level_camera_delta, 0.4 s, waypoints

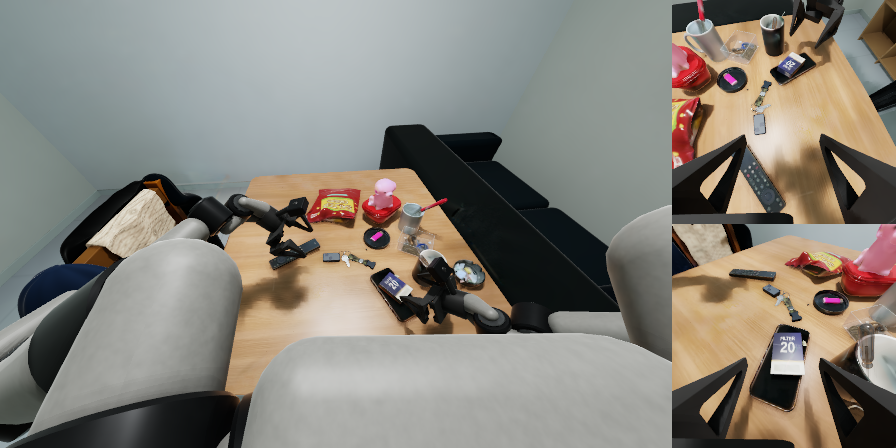R 203 525 275, -60 53 60, 71 1 71, 86. L -85 447 373, 72 69 -8, -11 1 -99, 89. Base. Camera 615, 0 71 70, 100 1 0

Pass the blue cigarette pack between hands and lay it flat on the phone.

R507462501501501499503 L500500500500500500501 B500500500
